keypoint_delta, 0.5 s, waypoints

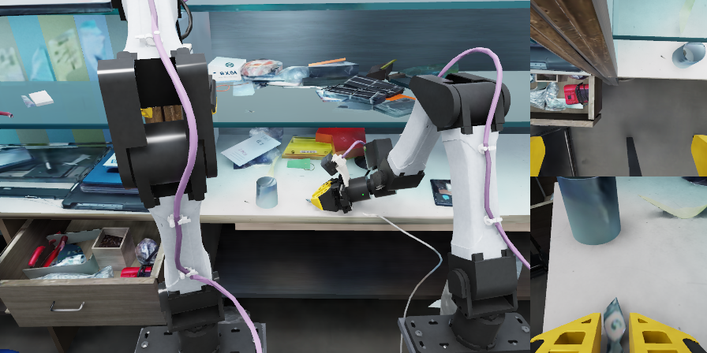R 120 521 770, -89 38 24, 28 5 96, 13. L -164 243 650, -2 88 47, 100 1 2, 93. Camera 540, -1 51 86, 100 1 0

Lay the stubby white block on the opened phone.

R501484501497486505493483497 L500500500
